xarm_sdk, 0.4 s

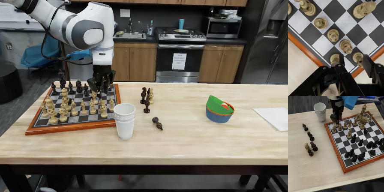R 547 -163 113, 6 11 -99, 93 -36 2, 37. Camera -66 -458 481, 85 16 -49, 20 -98 3
arm.set_servo_cartesian([547.0, -162.8, 113.5, 178.8, -7.0, 68.9])
arm.set_gripper_position(358)

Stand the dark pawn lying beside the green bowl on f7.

arm.set_servo_cartesian([529.5, -232.4, 157.9, 180.1, -20.4, 60.1])
arm.set_gripper_position(360)
